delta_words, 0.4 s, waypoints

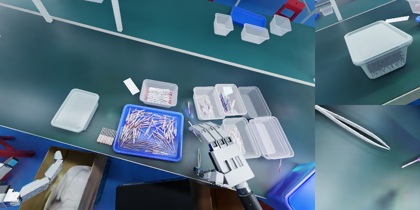R 244 574 27, -11 99 2, -28 -1 -96, 138, tips -103 -36 149, -163 -199 128, -133 -217 126, -103 -233 125. L -413 525 8, -7 35 93, 100 -1 7, 107, tips -104 45 145, -136 173 142, -106 187 141, -75 199 139. Camera 631, 9 90 42, 100 -10 0

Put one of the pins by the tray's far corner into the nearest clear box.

R down 1 near 2 cw 1 close 1t500500500i500499500m500500500r500501500 L right 0 open 2t500501500i500500500m500500500r500500500
